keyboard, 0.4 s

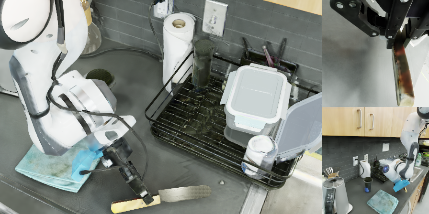R -34 871 465, 54 69 -49, 18 -66 -73, 16. Camera 918, 0 76 65, 100 0 0

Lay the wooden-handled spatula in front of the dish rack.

> f7 s1 x16
